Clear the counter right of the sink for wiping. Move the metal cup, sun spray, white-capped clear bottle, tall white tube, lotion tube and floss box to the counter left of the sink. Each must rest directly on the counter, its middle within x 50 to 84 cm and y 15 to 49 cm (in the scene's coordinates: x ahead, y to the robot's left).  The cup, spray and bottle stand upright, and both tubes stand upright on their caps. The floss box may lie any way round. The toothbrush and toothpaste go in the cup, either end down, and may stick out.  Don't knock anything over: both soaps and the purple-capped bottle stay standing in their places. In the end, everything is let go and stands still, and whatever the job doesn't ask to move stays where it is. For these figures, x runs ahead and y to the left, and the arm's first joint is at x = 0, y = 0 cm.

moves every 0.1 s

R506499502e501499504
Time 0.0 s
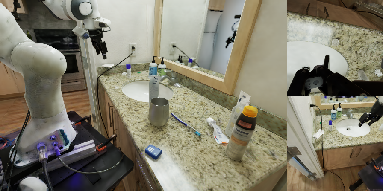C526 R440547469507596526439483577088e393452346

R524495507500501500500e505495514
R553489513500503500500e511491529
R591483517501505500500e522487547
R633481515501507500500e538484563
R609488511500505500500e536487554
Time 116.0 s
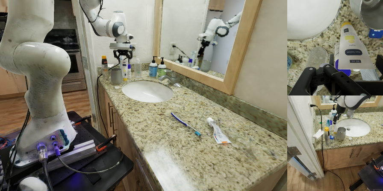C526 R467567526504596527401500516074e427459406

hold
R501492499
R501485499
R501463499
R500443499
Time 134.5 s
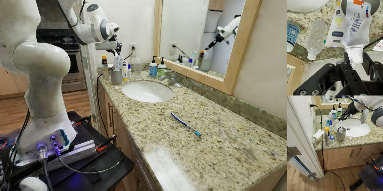C526 R456550515521576562402511519029e418449382

R498545493500499503490
R498532494
R499518496501501500490
R498513496
R497511498501501500490
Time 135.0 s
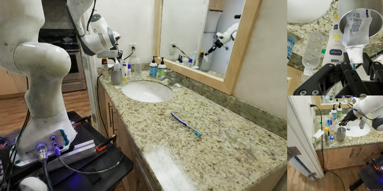C526 R456561513519577561402509518029e422451389

R497510499502502498490e479503517
R497511500502502498490e475504519
R496511499e475504518
R496509496501500498517e479503513
R498506495500500498517e485502508
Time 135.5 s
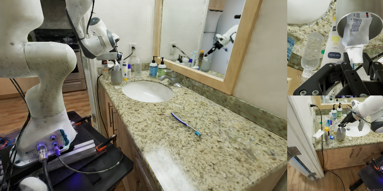C526 R455564514520575562402511519032e417452394

R499504495500501500517
R500503495500501500510
R500502496
R499502497
R498503497
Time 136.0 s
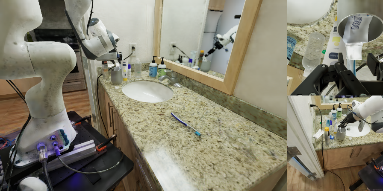C526 R455564514522575562403511520046e415452395

R498503497
R500501498
R500501498
hold
R498494494
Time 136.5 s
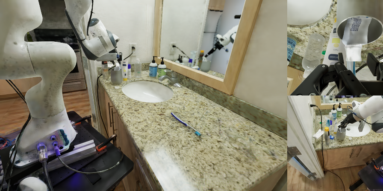C526 R455565513522575562403511520046e414452395

R496488489
R493481489
R491481489
R491486486499499502500
R492491486498500503500
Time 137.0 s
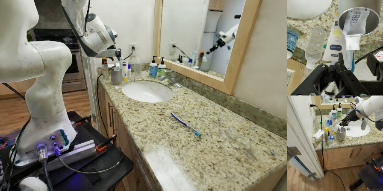C526 R454557510522573565403512520046e413450389

R495494487499500502500e518495480
R497495489
R500496494e513497486
R501496499497502501500e512498488
R502483501501503498500e499496481
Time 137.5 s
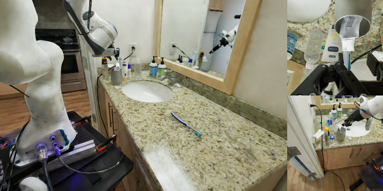C526 R452555506520573565402510519046e414449383

R504483504501503498500e498497482
R503486503500503498500e498497484
R502493501498502497500e498498488
R503498499497502497500
R506500499497501497500
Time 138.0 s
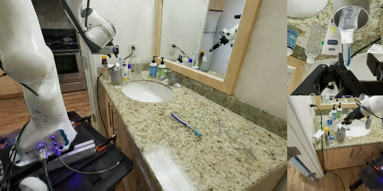C526 R451551507520572566403509520046e415448380

R507501499497501497500
R507501499497501497500
R505501499498501497500
R502501499
hold
